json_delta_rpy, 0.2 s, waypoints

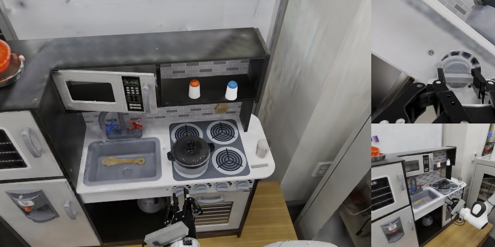R 650 -80 -58, 100 -10 -1, -8 -82 57, 40. Camera 142 0 858, 66 -13 -74, -18 -98 0

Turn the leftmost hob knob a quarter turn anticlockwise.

{"arm": {"position": {"x": 0.0, "y": 1.3, "z": -0.6}, "rotation": {"roll": -30.4, "pitch": 2.8, "yaw": -0.5}, "grip": 0.00}}
